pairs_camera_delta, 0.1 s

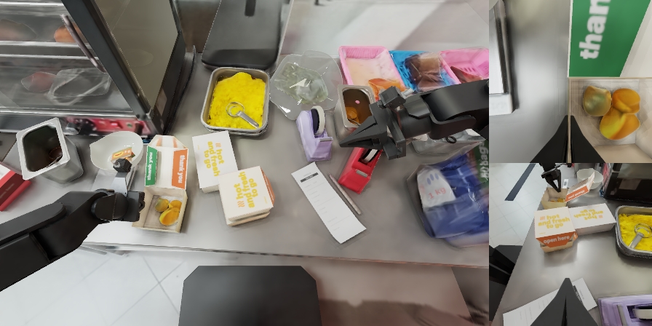R 210 -41 453, -84 30 46, -4 -87 49, 0. L -273 110 573, 14 17 98, 99 3 -15, 2. Base. Camera 595, 0 -49 -87

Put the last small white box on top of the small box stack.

R: position x=+0 y=+0 z=+0 rotation rx=+0.0 ry=+0.0 rz=+0.1 | L: position x=-7 y=+0 z=-15 rotation rx=-2.0 ry=-0.9 rz=-0.1 grip=-1
